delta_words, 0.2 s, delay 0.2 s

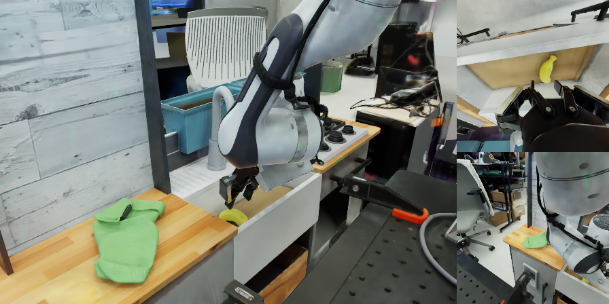R 24 472 760, -21 94 26, -77 1 -64, 51. Camera 437, 0 42 91, 100 0 0

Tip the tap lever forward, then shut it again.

R right 45 up 103 away 20 tipaway 13 ccw 25 tipright 6
